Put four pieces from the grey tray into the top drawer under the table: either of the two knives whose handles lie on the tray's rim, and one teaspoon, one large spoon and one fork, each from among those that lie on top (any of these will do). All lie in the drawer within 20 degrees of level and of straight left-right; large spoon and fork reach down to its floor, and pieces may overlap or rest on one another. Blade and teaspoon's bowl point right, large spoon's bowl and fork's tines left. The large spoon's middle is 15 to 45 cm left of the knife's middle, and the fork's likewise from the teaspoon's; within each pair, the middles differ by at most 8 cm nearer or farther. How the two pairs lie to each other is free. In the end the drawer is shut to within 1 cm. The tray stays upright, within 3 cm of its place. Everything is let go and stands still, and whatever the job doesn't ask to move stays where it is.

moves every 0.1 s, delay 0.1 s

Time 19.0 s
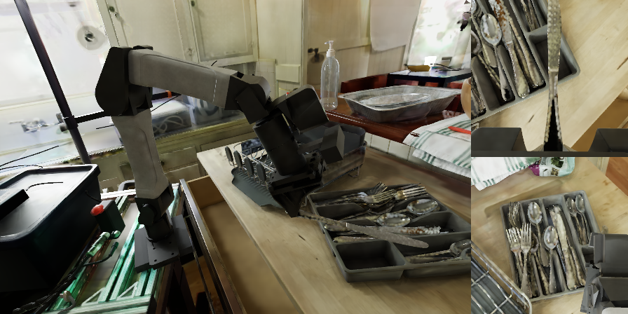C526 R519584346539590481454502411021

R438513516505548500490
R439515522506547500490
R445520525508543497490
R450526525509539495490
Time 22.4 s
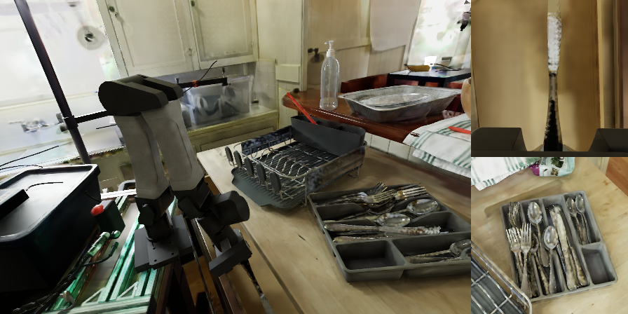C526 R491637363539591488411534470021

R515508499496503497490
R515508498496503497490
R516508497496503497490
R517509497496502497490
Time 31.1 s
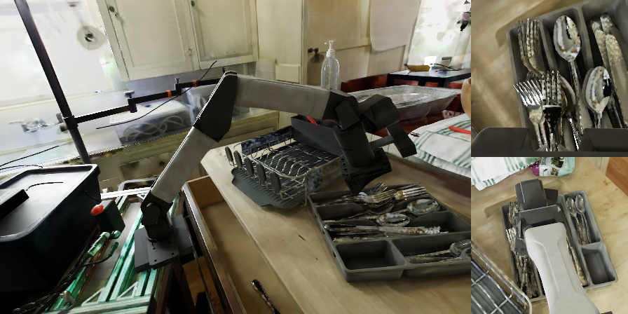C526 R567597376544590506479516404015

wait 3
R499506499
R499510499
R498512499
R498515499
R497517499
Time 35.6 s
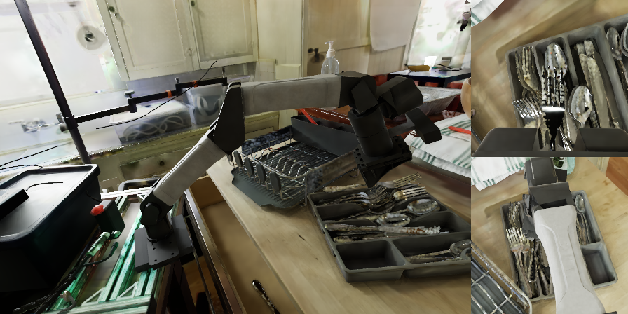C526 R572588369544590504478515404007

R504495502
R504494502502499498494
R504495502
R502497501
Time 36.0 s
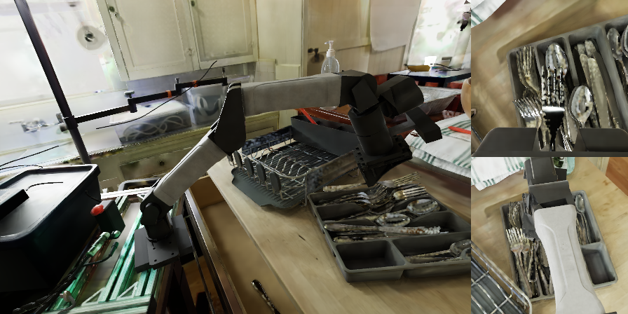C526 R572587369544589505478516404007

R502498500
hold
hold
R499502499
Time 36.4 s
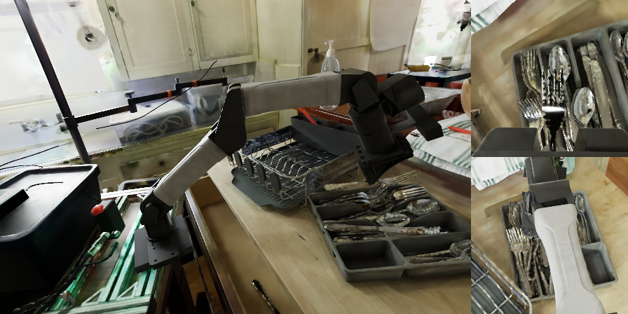C526 R573586370545589506479517404007

hold
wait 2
R492496499497491500494
R484493498495482500494
R468481495492470500494
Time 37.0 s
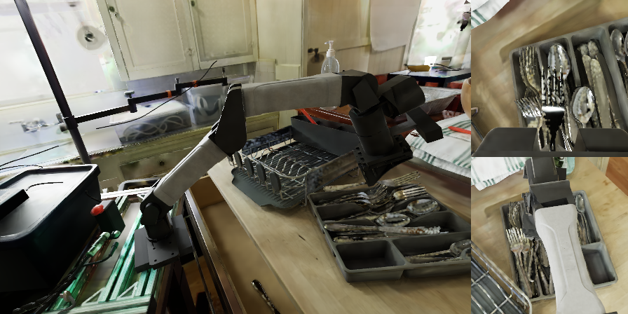C526 R570589369542591507484515402007

R457463492490462498494
R450444492490457494494
R447436493491455492494
R441442500492454492494
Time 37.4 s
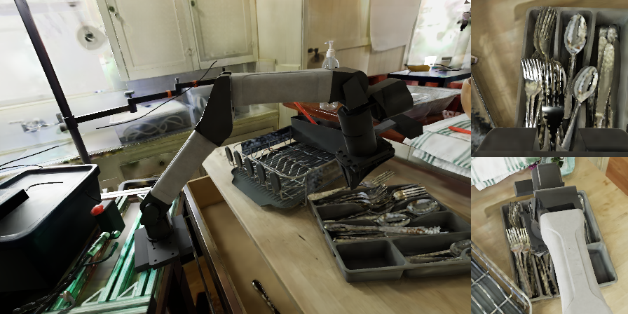C526 R556582367536592514521507402007

R436453506493454493494
R425466520496455495494
R419472530499457495494
R414477542502460495494
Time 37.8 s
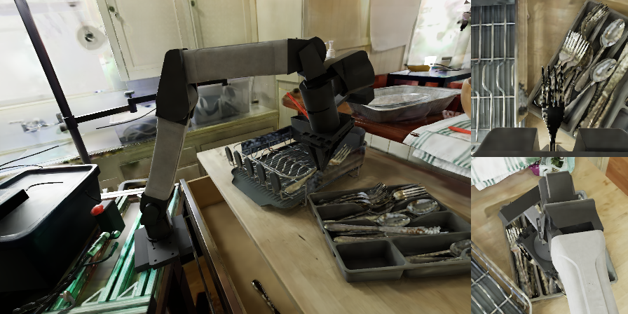C526 R537572368532592523555502416007

R413479550504462494494
R414483552505464494494
R414486551505465494494
R420493551506466493494
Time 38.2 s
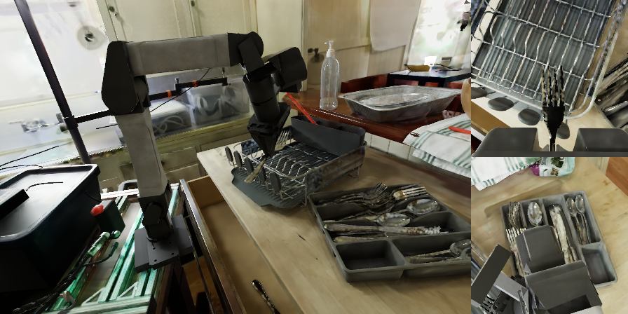C526 R505566385522590538585501448007

R424499553506466492494
R432510557507465490494
R441518561508465488494
R450528564510465486494
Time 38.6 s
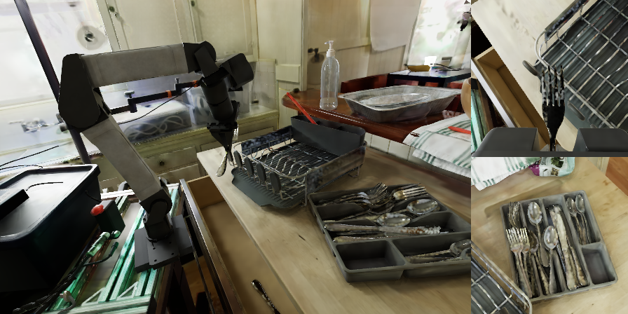C526 R483569400511587548598498481007

R458533567511466485494
R463538567512468485494
R467538567513470485494
R478541557513477485494
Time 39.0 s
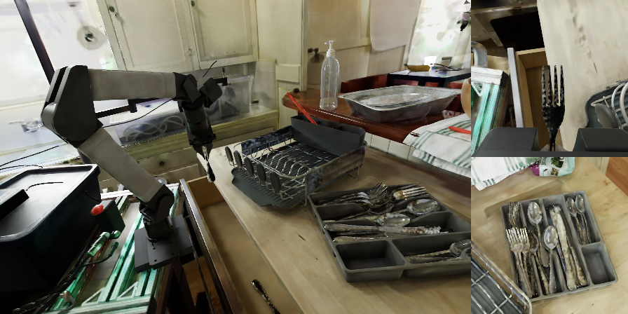C526 R463584418494584553597491524007

R487545549511484486494
R499546536509493487494
R507544527508498487494
R512540524509501487494
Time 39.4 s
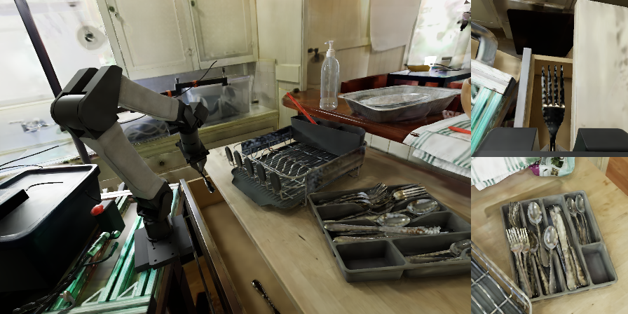C526 R455602428489584554589484543007

R513538523510503488494
R511539519508503489494
R508539516507503490494
R505530509504502493494
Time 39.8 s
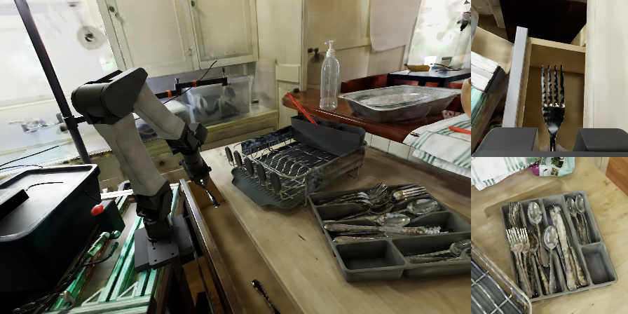C526 R456622428496585552587478544007

R502522504502501496494
R503507507503501496494
R503500509504501497494
R503497508504501497494
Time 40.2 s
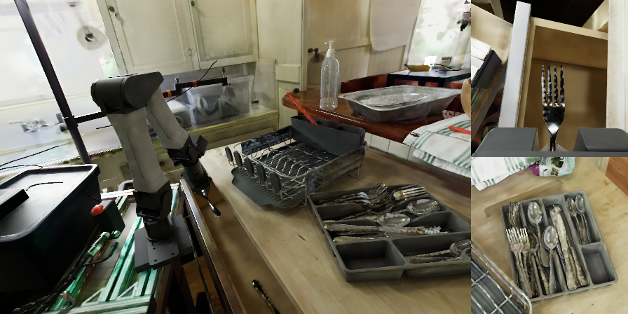C526 R456628428497586551586477545007

R502497505504501498494
R502498504503501498494
R501498502
R501498502
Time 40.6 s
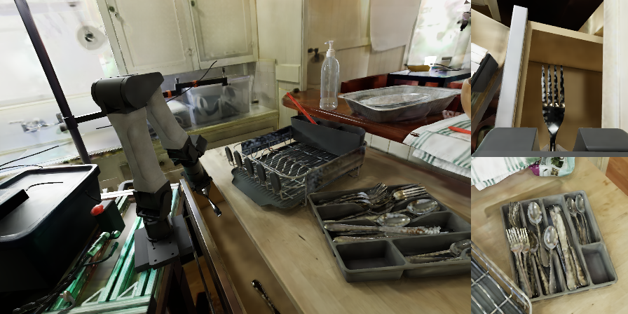C526 R457628429498585552586475544007

R500498502
R500498501
R500498501
hold
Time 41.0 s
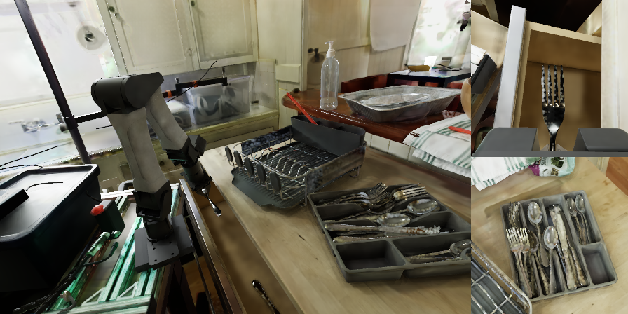C526 R457628429499585553586474543007

R500498501
R500498501
R500498501
hold
hold
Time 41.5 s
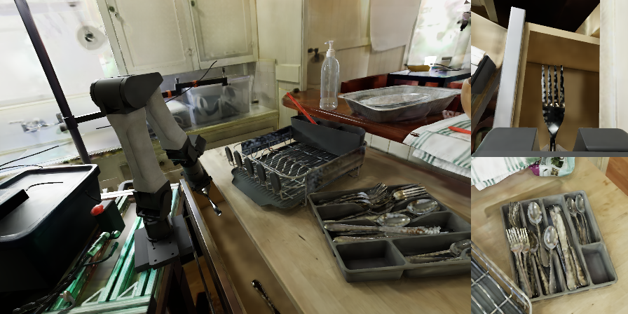C526 R457627429499584554586473543007

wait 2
R501506504501499500494
R502512508502499499494
R504520508
R505525504500500499494
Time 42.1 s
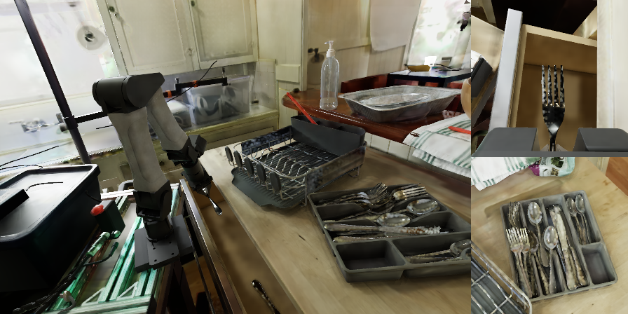C526 R457629431500584555586472543007

R507522503499501498494
R509517504
R510513506502501497494
R510512506502501497494
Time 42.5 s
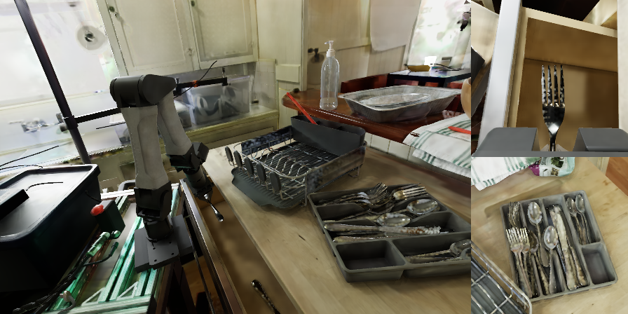C526 R458636431500585553586473543007

R511513505502502496494
R511513504501502496494
R511513503501502496494
R512512503501502496494
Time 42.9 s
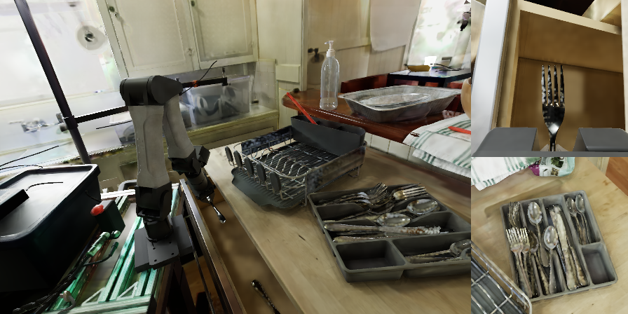C526 R459639432503584554586471542007

R512512504501502496494
R513512504501503495494
R514511505502503495494
R516510507503503495494
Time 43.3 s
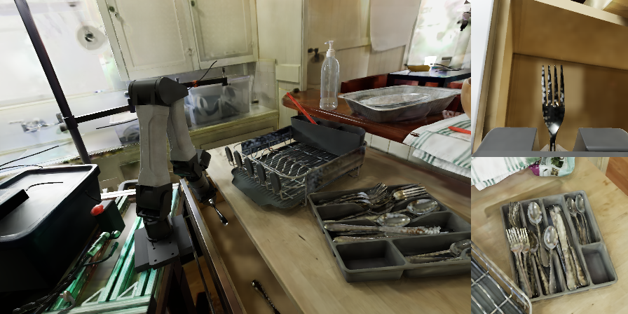C526 R461643432507584554586468540007

R517509509504503494494
R518509510504503494494
R518509511505503493494
R518509512505504492494
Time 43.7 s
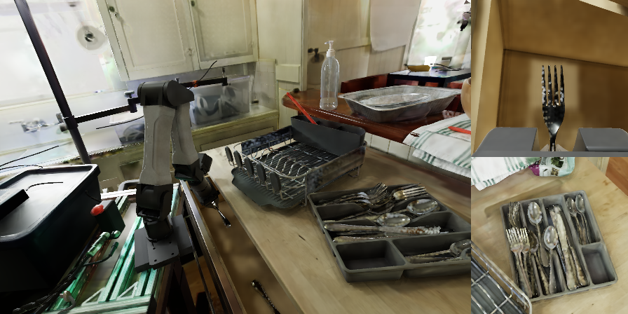C526 R464646433511582556586464537007

R518509512505504492494
R518509512505504492494
R518509512506504492494
R518509512506504492494
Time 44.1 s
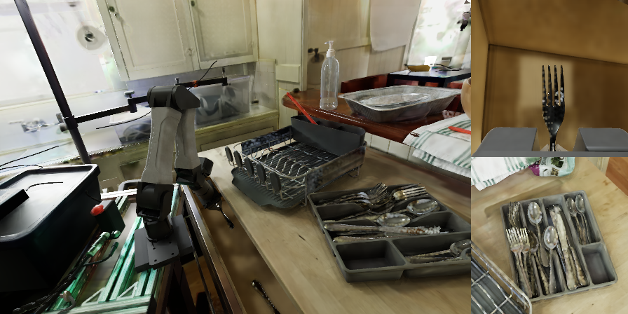C526 R468649435518580557585458533007

R518508511506504492494
R519507512506505491494
R520506512507505491494
R519507512507505491494
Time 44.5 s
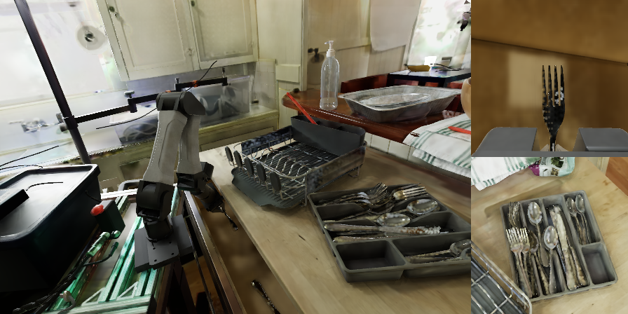C526 R471652436524577559583452530007

R516511507505504492494
R512515503503503494494
R509511501502503496494
R507506502502502497494
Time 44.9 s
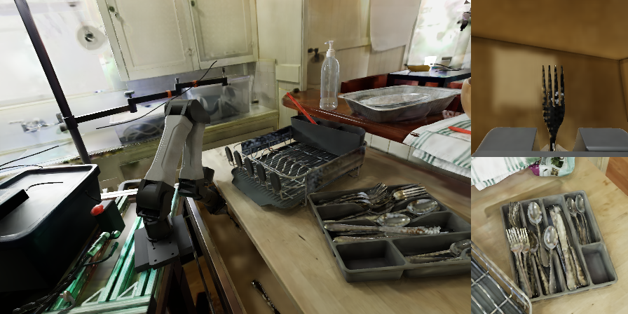C526 R474656437530574560581447525007

R507501503502501497494
R506502503
R505504501
R504505500
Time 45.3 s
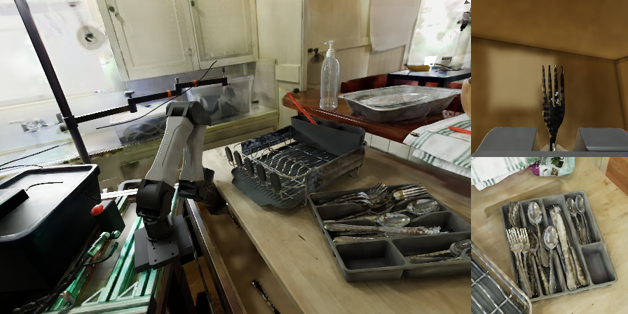C526 R475656438532572562580445523007

R503504498
R502502498
R502501499
hold
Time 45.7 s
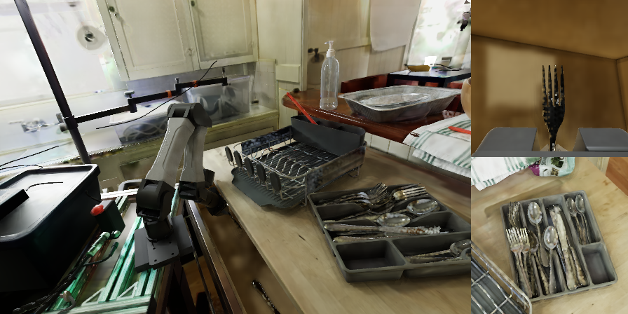C526 R475657438532572562580444523007

hold
hold
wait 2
R500500500500500500514
R500500500500500500510
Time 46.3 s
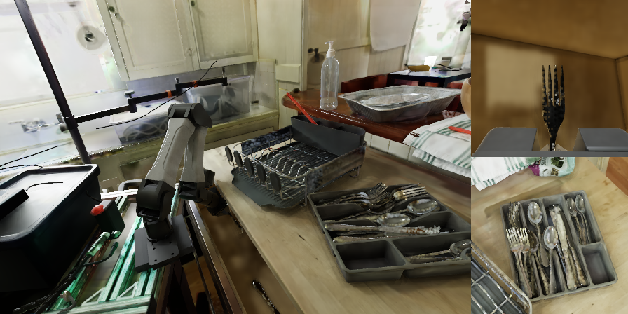C526 R475657438533572561579444523008

R500500500500500500509
hold
hold
hold
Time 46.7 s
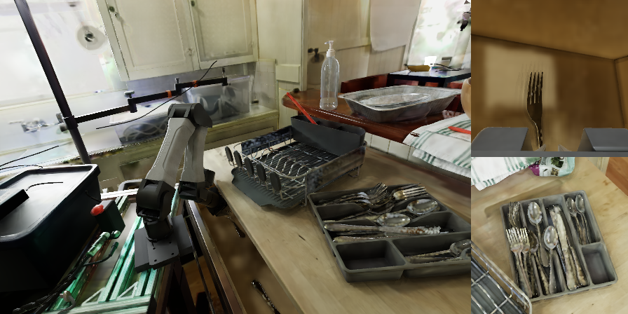C526 R476657438533571562579444523015

R499501498
R491501493496499505500
R483502486492497509500
R478498484491496511500
R477492487491495511500
R477489490493495511500
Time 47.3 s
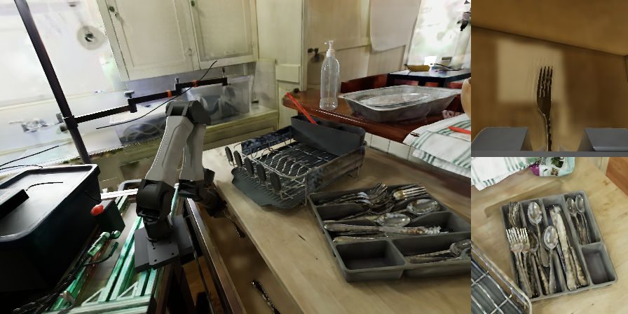C526 R472656434528577557582450528015

R477489490493495512500
R475490487492495512500
R474490485492495513500
R475489486492495512500
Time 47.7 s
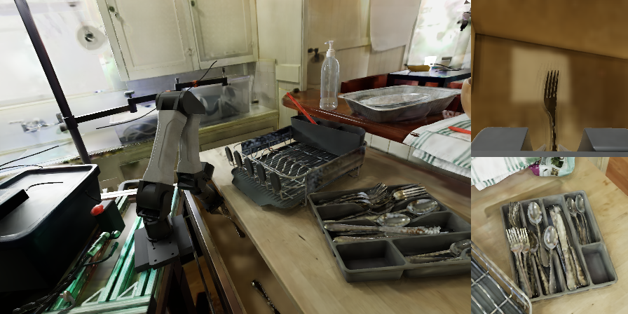C526 R469652434521580556584456533015

R476487486493495512500
R477487487493496511500
R476487486494496510500
R476489485494496510500
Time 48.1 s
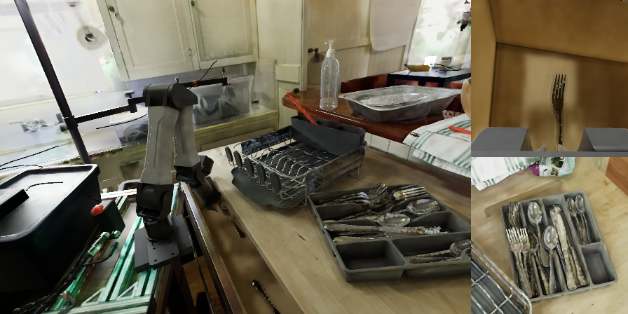C526 R465647433513583554585463537015

R475489483494496510500
R476488483493496510500
R477487483493496509500
R476483483493496509500
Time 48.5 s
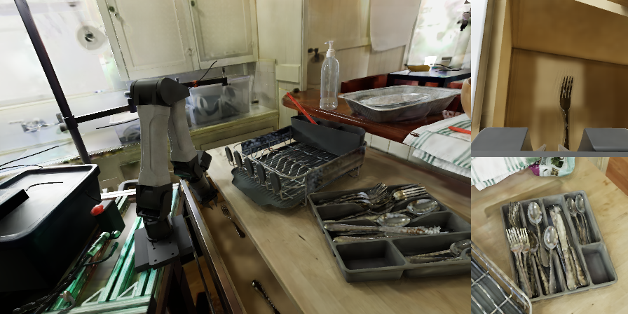C526 R461641430506585552586470541015

R476481481493497509500
R475476478493497508500
R476473475493498508500
R477467469490499509500
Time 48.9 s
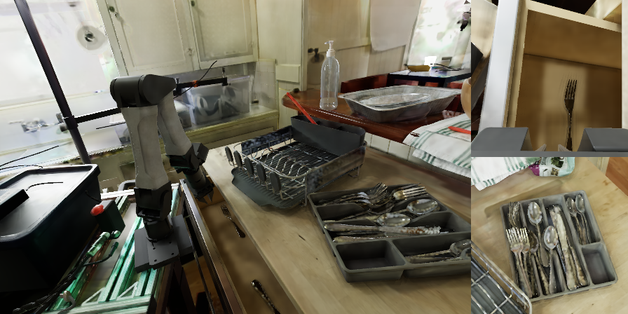C526 R458634429502586551586473543015

R478464464487501510500
R481446463485504512500
R484429467486507514500
R495414466491514516500
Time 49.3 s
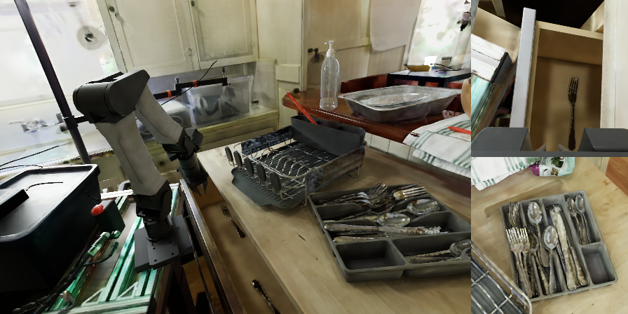C526 R454614425497588548588480543015

R503410460494520517500
R517421444498531518500
R525431435502538519500
R538442430505544517500
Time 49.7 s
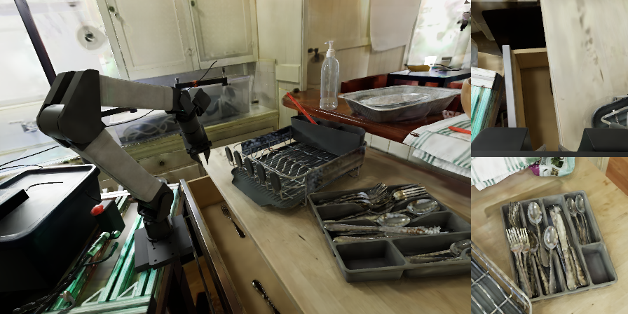C526 R465587418505584554597484517015

R544446434508545515500
R560456438510546509500
R574465440511547504500
R587483440510549500500
